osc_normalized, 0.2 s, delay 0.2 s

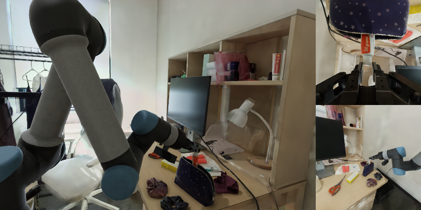R 602 -68 200, 86 8 -50, -9 100 0, 18. Camera 155 -498 451, 52 84 -13, 85 -52 2

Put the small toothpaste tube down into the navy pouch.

[0.000, 0.000, -0.070, 0.000, 0.000, 0.000, 0.99]
